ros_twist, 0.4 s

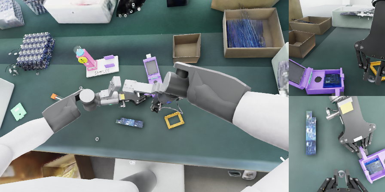R 352 -104 63, 5 37 -93, 98 -19 -3, 15. L 415 -67 16, 24 -88 -41, -97 -26 0, 10. Camera 152 -204 737, 33 19 -92, 6 -98 -18

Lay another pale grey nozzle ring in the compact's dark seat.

right_twist: {linear: {x: 0.145, y: -0.004, z: -0.003}, angular: {x: -0.06, y: 0.03, z: -0.71}}
right_gripper: {position: 0.000}
left_twist: {linear: {x: 0.000, y: 0.000, z: 0.000}, angular: {x: 0.00, y: 0.00, z: 0.00}}
left_gripper: {position: 0.000}
